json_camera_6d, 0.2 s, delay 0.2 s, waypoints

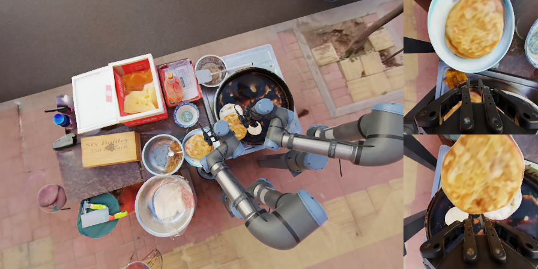R 294 -89 1174, -5 17 98, -55 -83 11, 24. L 109 5 1158, 4 13 99, -49 -86 13, 24. Camera 1250, -1 -16 -99
{"right": {"position": [0.294, -0.089, 1.174], "rotation": [-0.834, 0.536, -0.132, -0.550, -0.827, 0.113], "gripper": 0.024}, "left": {"position": [0.109, 0.005, 1.158], "rotation": [-0.872, 0.489, -0.024, -0.488, -0.863, 0.130], "gripper": 0.024}}

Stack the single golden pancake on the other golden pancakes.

{"right": {"position": [0.224, -0.074, 1.172], "rotation": [-0.687, 0.709, -0.158, -0.726, -0.680, 0.101], "gripper": 0.024}, "left": {"position": [0.066, 0.058, 1.151], "rotation": [-0.739, 0.671, -0.055, -0.672, -0.732, 0.113], "gripper": 0.024}}
